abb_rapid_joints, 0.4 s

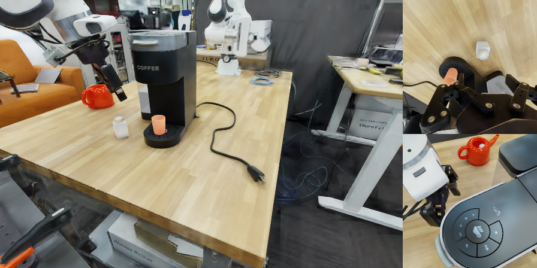R joints 79 23 -55 -149 45 173 0, 478 81 136, 29 -12 -95, 31 95 -3, 88. Camera 143 -443 337, 72 48 -50, 56 -83 2
MoveAbsJ [79.0,22.8,-55.1,-149.3,45.1,173.1,0.4], vmax, fine, tool0;
g_MoveTo 88.0;

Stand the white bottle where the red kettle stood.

MoveAbsJ [92.0,17.6,-68.9,-154.4,38.9,169.6,5.8], vmax, fine, tool0;
g_MoveTo 87.7;
